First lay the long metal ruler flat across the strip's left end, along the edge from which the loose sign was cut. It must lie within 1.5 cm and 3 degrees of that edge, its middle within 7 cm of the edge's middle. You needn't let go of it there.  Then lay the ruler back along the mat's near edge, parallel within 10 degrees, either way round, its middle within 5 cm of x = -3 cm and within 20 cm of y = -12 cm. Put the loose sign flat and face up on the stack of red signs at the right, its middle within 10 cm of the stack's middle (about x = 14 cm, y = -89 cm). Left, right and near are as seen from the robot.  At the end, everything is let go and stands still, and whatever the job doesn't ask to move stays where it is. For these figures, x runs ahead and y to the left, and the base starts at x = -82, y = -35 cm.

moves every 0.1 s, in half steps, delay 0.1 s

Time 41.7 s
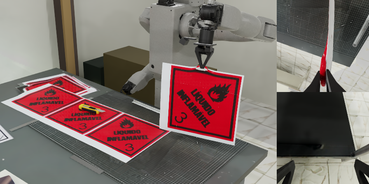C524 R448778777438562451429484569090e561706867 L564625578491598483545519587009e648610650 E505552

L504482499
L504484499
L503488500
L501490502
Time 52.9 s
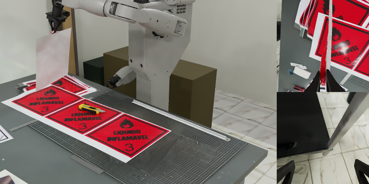C524 R417778819430562464444484582090e546706885 L377626738474596507589527462009e484593682 E505552

L470504553500510503492
L473506553500510500492
L463506552500512500492
L454506560500512503492
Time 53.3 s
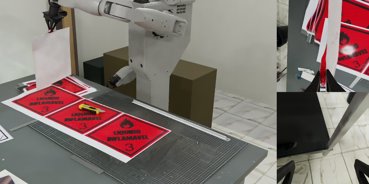C524 R417778819430562464444484582090e546706885 L371627747474596508586527456009e478594688 E505552

L472506550500510503492
L474510551500510500492
L462510549500512500492
L452512556500512503492
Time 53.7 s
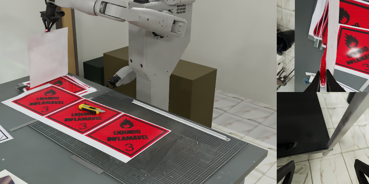C524 R417778819430562464444484582090e546706885 L363629757473596510582528450009e470595697 E505552

L471512549500510503492
L472518547500510500492
L461520545500512500492
L450522552499512502492
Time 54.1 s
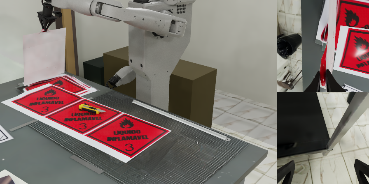C524 R417778819430562464444484582090e546706885 L356631765473595512578529444009e464597706 E505552

L471518546500508500492
L472520550500510500492
L461522548500512503492
L451524551500512503492
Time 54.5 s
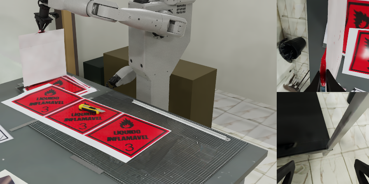C524 R417778819430562464444484582090e546706885 L349634774473595514573530439009e458600717 E505552

L460528555500512500492
L467524556500510500492e473530571
L496516520e490522515
L523516488500502497492
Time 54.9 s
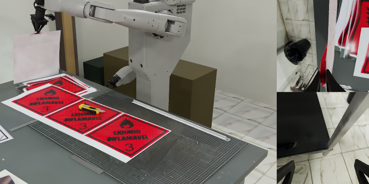C524 R417778819430562464444484582090e546706885 L341638783472595515568531434009e454604727 E505552

L543516450
L545512428498496496492
L548512425
L549520439498500496492
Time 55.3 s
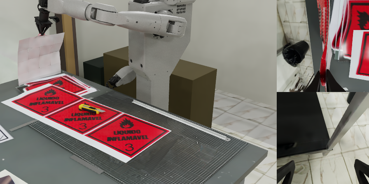C524 R417778819430562464444484582090e546706885 L349641776474596515569529433009e457605717 E505552

L550526445
L547528448498500496492
L544536448499498494492
L544542448
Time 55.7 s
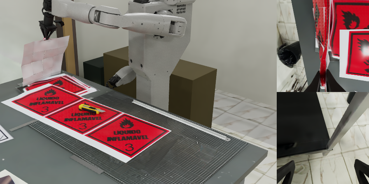C524 R417778819430562464444484582090e546706885 L359646767477596513569526432009e463606703 E505552

L542544452498500496492
L538552456e526538452
L536554462498500496492e524544458
L538562466501498493492
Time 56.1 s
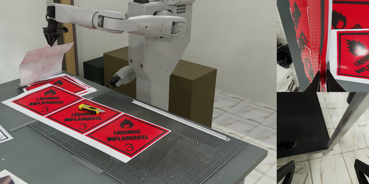C524 R417778819430562464444484582090e546706885 L366654758478597512569524432009e469611693 E505552

L537564463501498493492
L536562462
L535560464500500497492
L521538474e518536478
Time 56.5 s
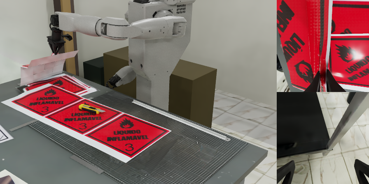C524 R417778819430562464444484582090e546706885 L374666752482598512570521432009e474618687 E505552

L520538475e516542480
L529548477500500497492
L538562469499500494492
L521542474
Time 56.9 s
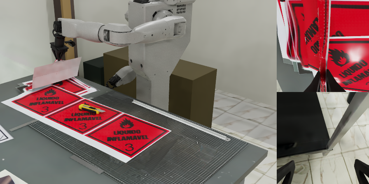C524 R417778819430562464444484582090e546706885 L378673749482598511570520432009e477624682 E505552

L521538474e519536482
L527544470500500497492e525544479
L536558468
L529548474499500494492
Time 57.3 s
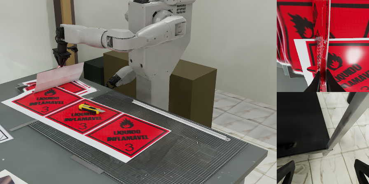C524 R417778819430562464444484582090e546706885 L383683743484598510571519432009e482630678 E505552

L527542473498500496492
L531542471
L536550468500500497492e536544478
L527540470e527542486
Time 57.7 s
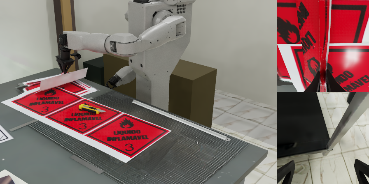C524 R417778819430562464444484582090e546706885 L389691738486599509571516432009e487635674 E505552

L531548474501500493492
L534544471
L539548465500500497492
L527532470e530530486
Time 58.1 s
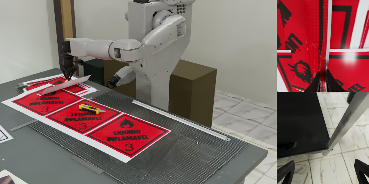C524 R417778819430562464444484582090e546706885 L394700732489599509572514432009e493642671 E505552

L531538471498500496492e530536488
L537546471
L542550464498500496492
L540546460499498494492
